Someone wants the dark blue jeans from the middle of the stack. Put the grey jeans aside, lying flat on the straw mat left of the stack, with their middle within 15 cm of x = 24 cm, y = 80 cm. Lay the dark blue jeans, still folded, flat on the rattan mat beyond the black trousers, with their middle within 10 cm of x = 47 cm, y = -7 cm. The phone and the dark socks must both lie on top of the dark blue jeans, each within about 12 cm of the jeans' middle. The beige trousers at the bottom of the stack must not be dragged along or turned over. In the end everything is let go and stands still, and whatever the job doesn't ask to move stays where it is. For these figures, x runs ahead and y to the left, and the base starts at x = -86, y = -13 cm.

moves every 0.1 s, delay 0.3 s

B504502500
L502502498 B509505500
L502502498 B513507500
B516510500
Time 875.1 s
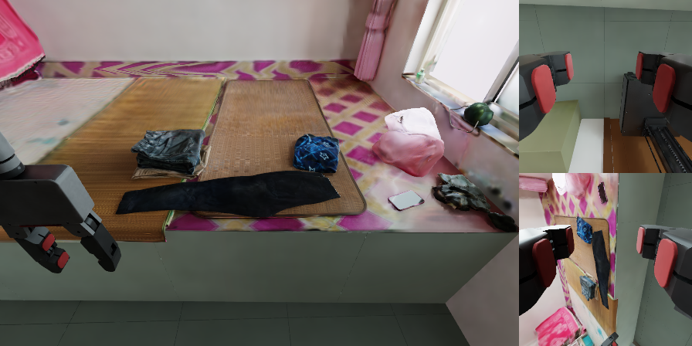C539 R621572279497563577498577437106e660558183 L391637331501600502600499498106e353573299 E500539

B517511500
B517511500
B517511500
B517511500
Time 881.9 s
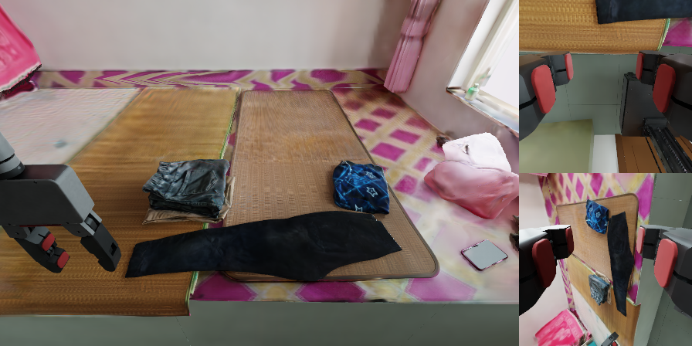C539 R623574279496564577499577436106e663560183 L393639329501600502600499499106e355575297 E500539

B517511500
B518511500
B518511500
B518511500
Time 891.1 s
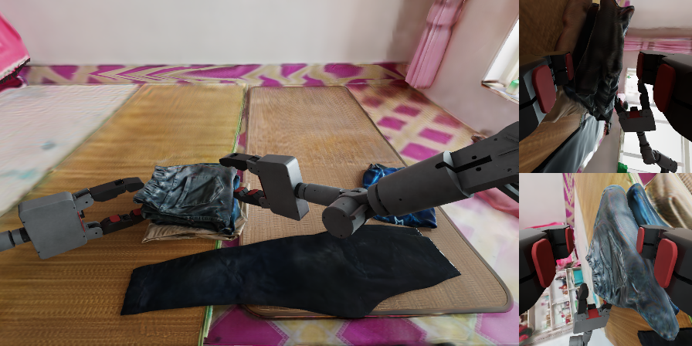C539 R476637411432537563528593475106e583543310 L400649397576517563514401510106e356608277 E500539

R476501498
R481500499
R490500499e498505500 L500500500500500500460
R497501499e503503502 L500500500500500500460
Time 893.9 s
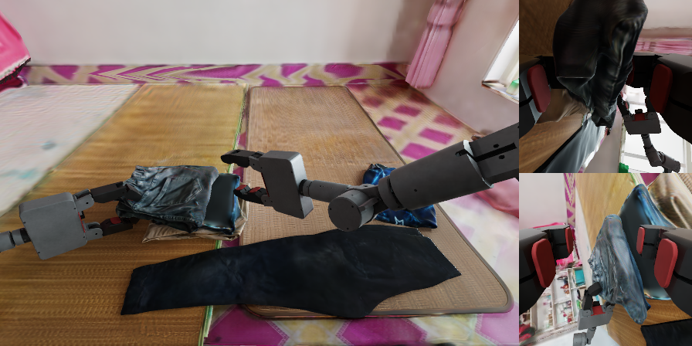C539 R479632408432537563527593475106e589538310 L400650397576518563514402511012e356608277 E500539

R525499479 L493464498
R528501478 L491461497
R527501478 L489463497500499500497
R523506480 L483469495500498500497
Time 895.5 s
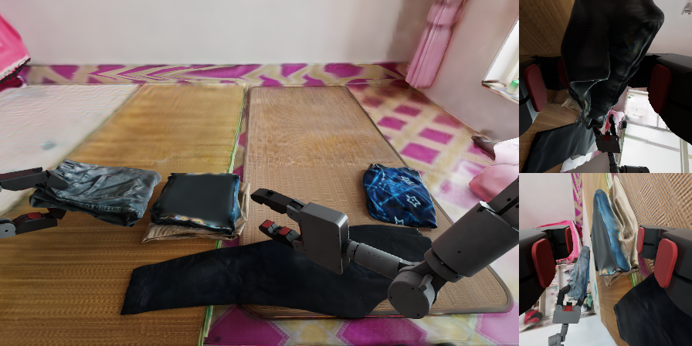C539 R503652385428526565519596482106e607559313 L355625381560527575517404522006e342606257 E500539

L453504483497493502497
L461511486498494502497
L468518489498495501497
L479528492499497501497
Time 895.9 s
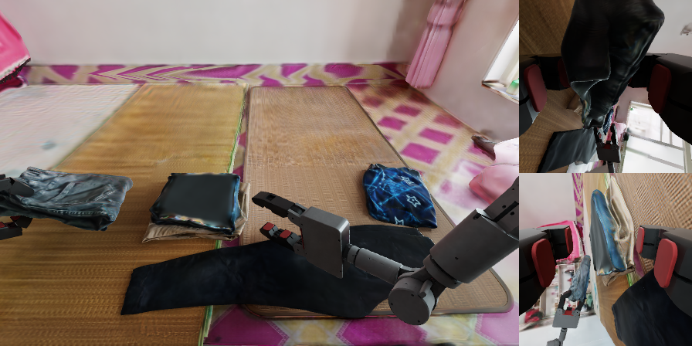C539 R503654384428526565519597483106e607562313 L335626374551532580517405527006e337602252 E500539

L486534495499498501497
L493540498
L498545500
L500540501
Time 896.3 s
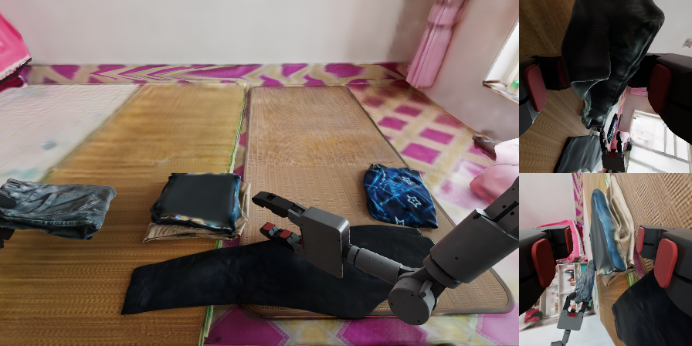C539 R503654384428526565519597483106e607562313 L323635370545535582517406530006e335599251 E500539

L500534500
L500525500
L500519501
L500515501
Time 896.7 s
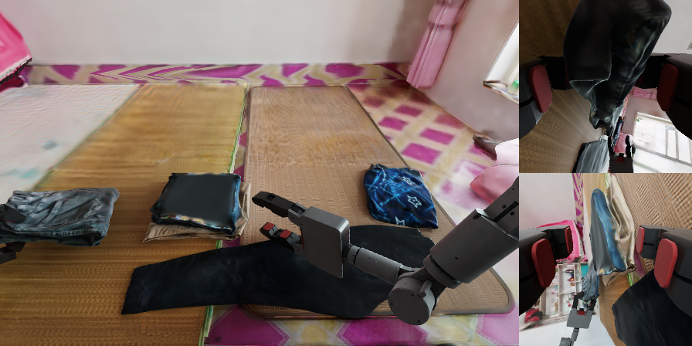C539 R503654384428526565519597483106e607562313 L323651370545534583517406530003e335597254 E500539

L499514501
L499508501e499508501
L499504500
hold
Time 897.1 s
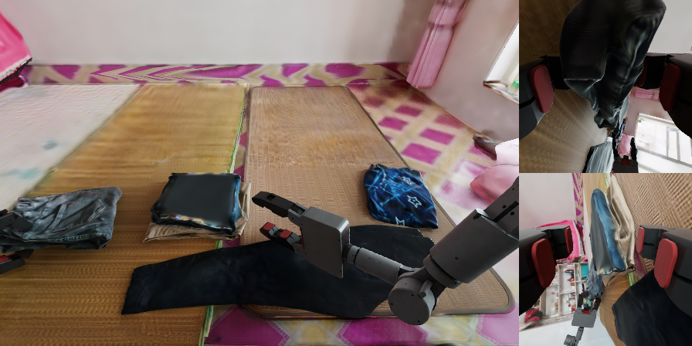C539 R503653384428525565519597483106e607562313 L323659370544535583517406530003e333593258 E500539

hold
hold
hold
hold
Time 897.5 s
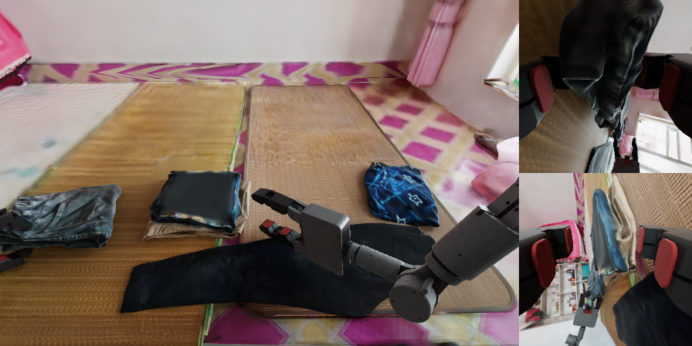C539 R504651386430525566518597483106e606560312 L323658374546534582517406530003e331591263 E500539

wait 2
L500500500500500500540
L500500500500500500540
L500500500500500500540
L500499500500500500540
L499500499497500501540
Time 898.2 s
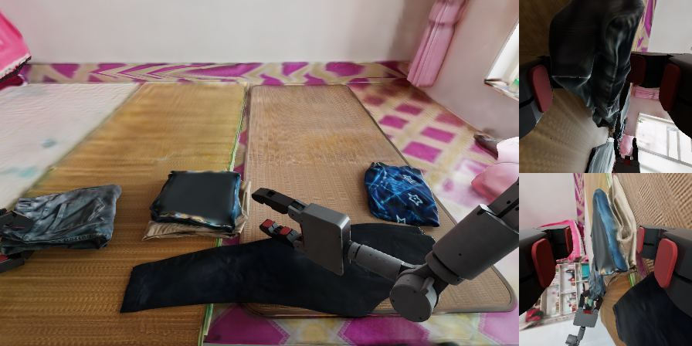C539 R504650386430525566518597483106e606560312 L323658374546535582518406530038e331591263 E500539

L499501498495500503527
L499503497492500504513
L498501496493499504500
L498506492491499505500
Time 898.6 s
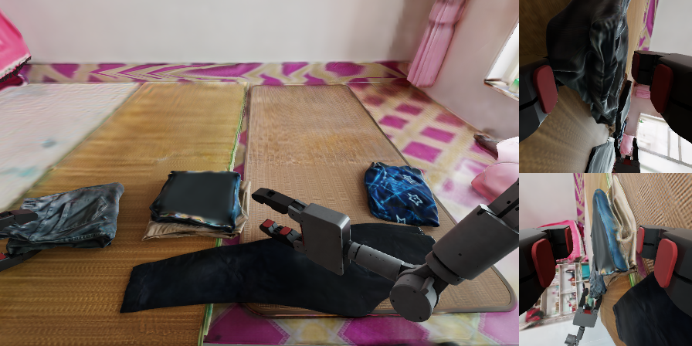C539 R504650386430525567518597483106e606559312 L323657375546537581518407532098e331591262 E500539

R500502500 L496506489488500506500
R500503500 L494505486487500506500
L490504481489500506500
L488504477490500505500
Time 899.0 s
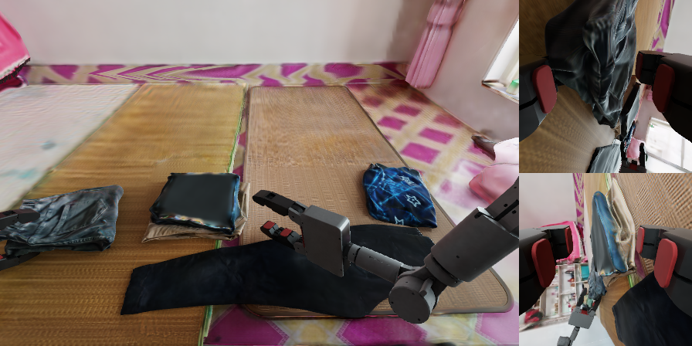C539 R504653385429525565519597483106e607561313 L321660369541549577523413543106e336601252 E500539

L486502473491500504500
L485500472493500504500
L487491475495500503500
L489480479496500502500
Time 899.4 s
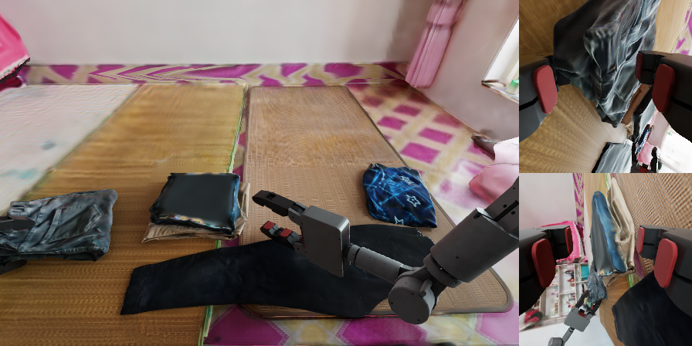C539 R504653385428525565519597483106e607562313 L317661361536563569530422555106e334599248 E500539

L490469483
L493460488
L496469492
L497480495
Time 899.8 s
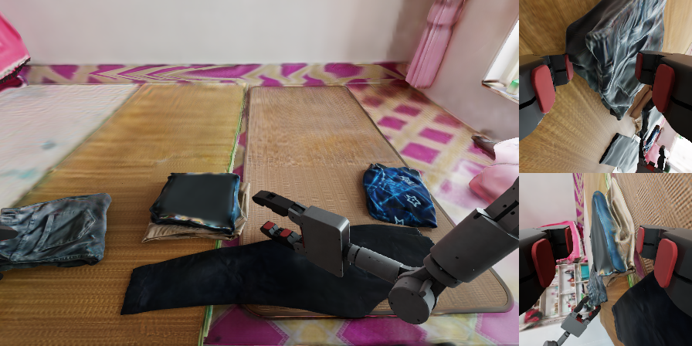C539 R503653385428525565519597483106e607562313 L312657350534570563533428562106e331594245 E500539

L499491497
L500497499
hold
hold
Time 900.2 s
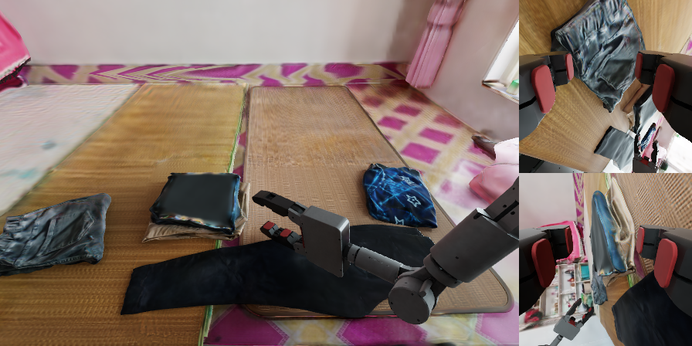C539 R503653385428525565519597483106e607562313 L310645348533569564533428561106e329589244 E500539

hold
L505497504
L509494509
L521488519
L531482528
L540476536
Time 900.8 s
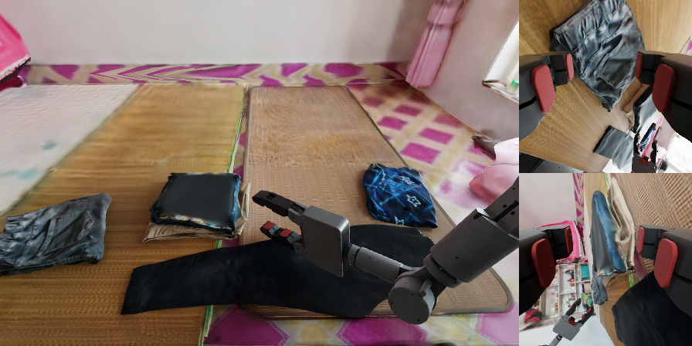C539 R503653385428525565519597483106e607562313 L311644348533570563533428561106e329589245 E500539

L545474540
L547476541
L546480542502501499500
L547488542503503498500e505501522
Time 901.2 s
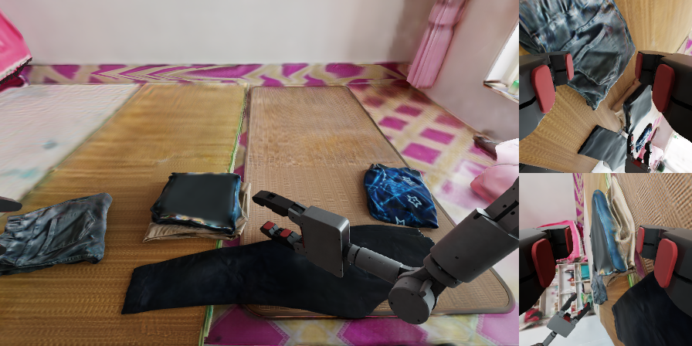C539 R503653385428525565519597483106e607562313 L325637360533570563533429562106e330591248 E500539

L547494542503504498500
L548502544504505498500
L548508544506506497500
L549512544506507496500
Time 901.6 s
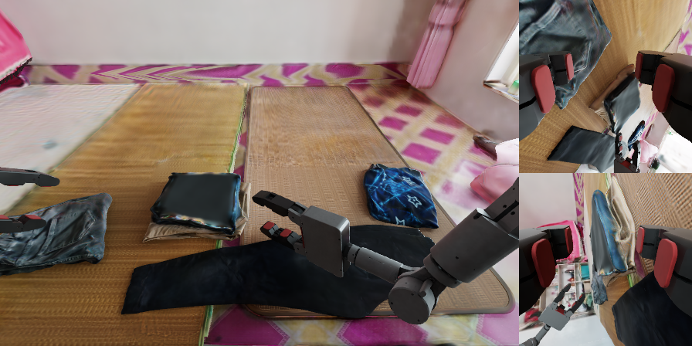C539 R504653385428525565519597483106e607562313 L345630378536568564533426559106e331590255 E500539

L549514544506507496500
L549514544506507496500
L549514544506507496500
L545512540506506496500
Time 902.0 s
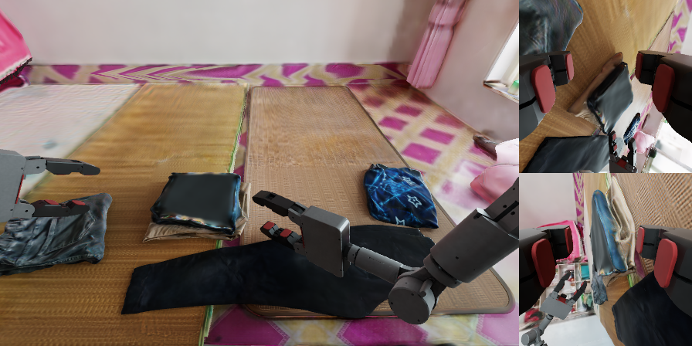C539 R504653385428525565519597483106e607562313 L366635396545561565535421550106e337594265 E500539

L540510536505506496500
L528507525503504498500
L518502515502502499500
L507500507
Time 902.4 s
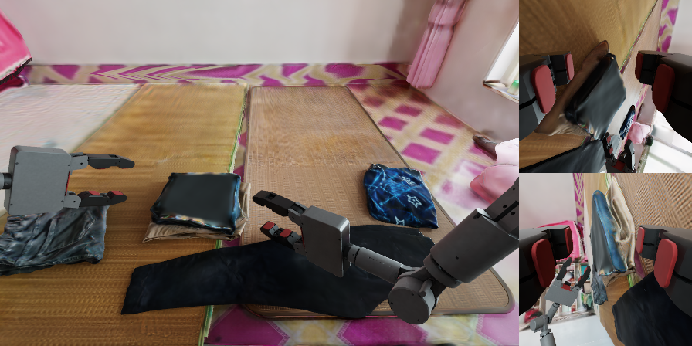C539 R504653385429525565519597483106e607562313 L385641413555553565534415540106e345597277 E500539

L501500502
hold
hold
hold
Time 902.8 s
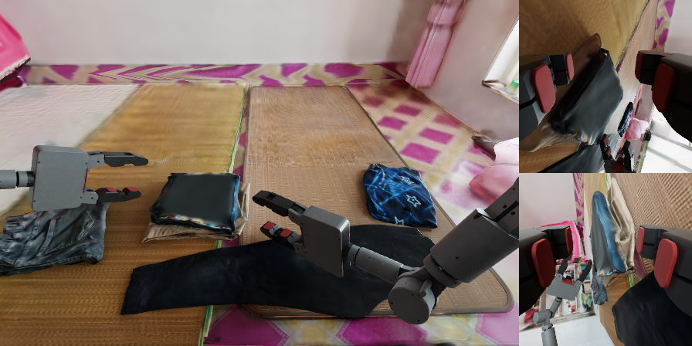C539 R504653385429525565519597483106e607562313 L392642418558550564534413537106e350597283 E500539

R496502503 L506501500
R493504507 L513503500
R487508511 L520505500
R484510513500500501500 L525508499500501500500
R486509511 L527508500
R489507508 L527507500
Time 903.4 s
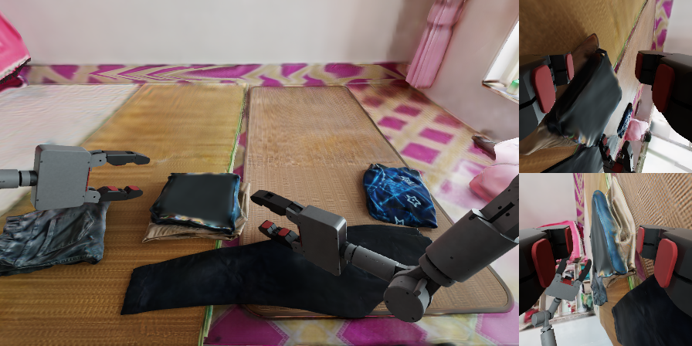C539 R501654387428525565519597484106e605563313 L394642419558550565534413536106e351598283 E500539

R494503504 L527504500
R498501501 L527502499
L527501500
L528501499
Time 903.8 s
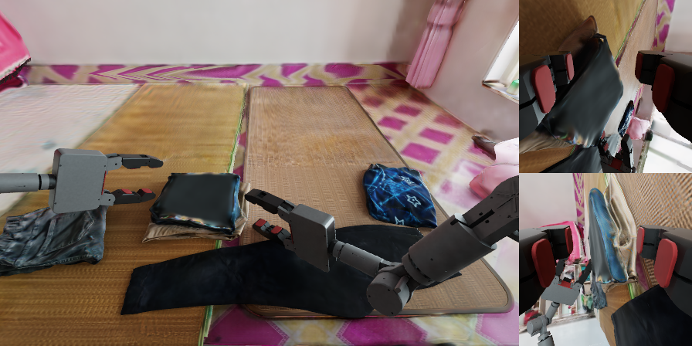C539 R496658391428524565518597484106e601568313 L406645419558550564534413536106e354603282 E500539

L529501499
L528501500
L528500500
L528500499
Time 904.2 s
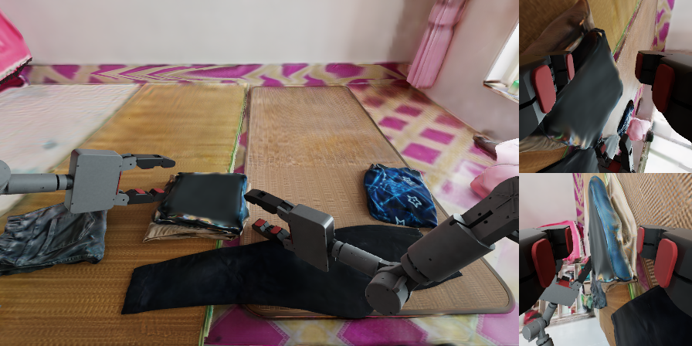C539 R496658391428524565518597484106e601568313 L416645419558550565534413536106e358607281 E500539

L528500499
L528501500
L524501500
L518500499
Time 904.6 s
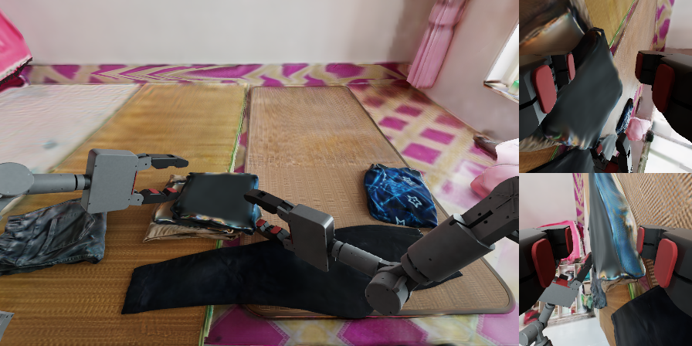C539 R496658391428524565518597484106e601568313 L428645419558549565534413536106e362610282 E500539

R500500500500499500460 L509500499
R500500500500499500460 L503501500
R500499499500500500460
R500499500500500500460
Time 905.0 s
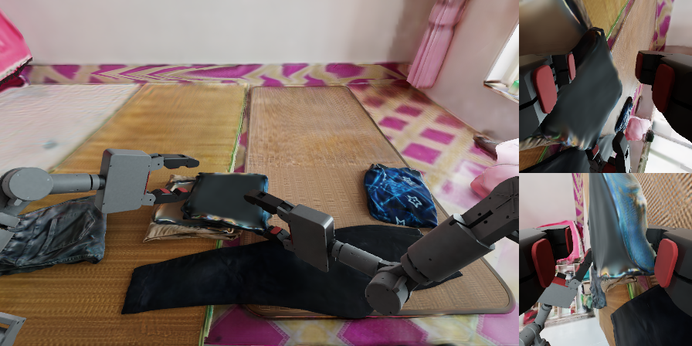C539 R496658391428525565519597484075e601568313 L437645419558549565534413536106e366613283 E500539

R500499501500500501479
R500500500500500500486
R500499500500500500492
hold
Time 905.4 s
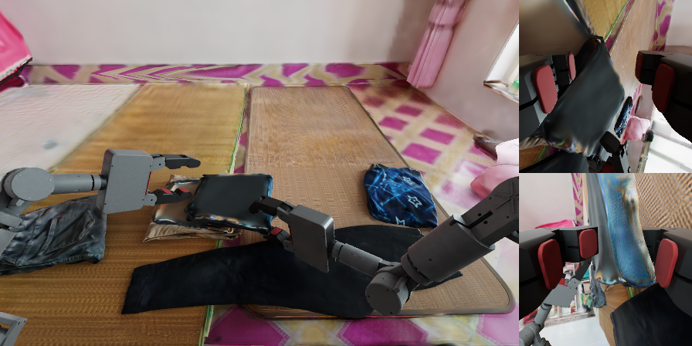C539 R496659391428525565518597483013e601568313 L437645419558549565534413536106e366613283 E500539

hold
hold
hold
L495497499
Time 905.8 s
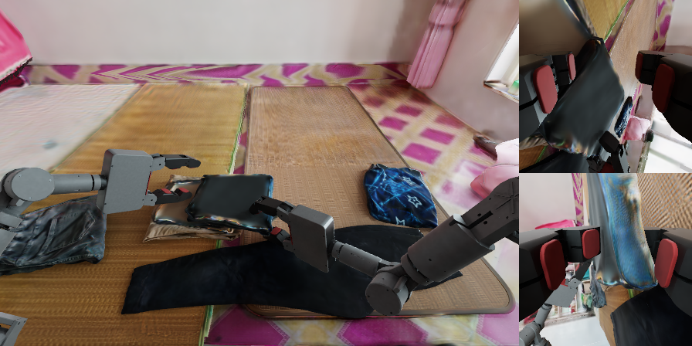C539 R496659391428525565518597483006e601568313 L437645419558549565534413536106e366613283 E500539

L491494498
L484489497
L476484497
L474482496
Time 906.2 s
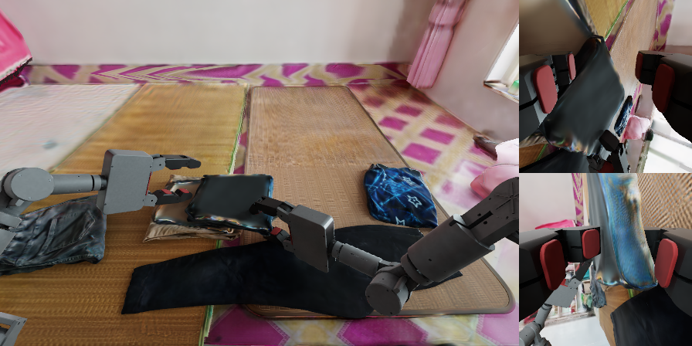C539 R496659391428525565518597483006e601568313 L437645418558550564534413536106e366612283 E500539

L475482495
L481487497
L487490498
L494495499
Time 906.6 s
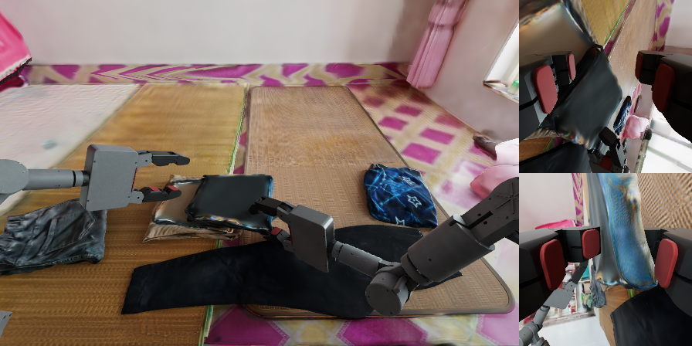C539 R496659391428525565518597483006e601568313 L428640416558550564534413537106e361609282 E500539

L498498500
hold
hold
hold
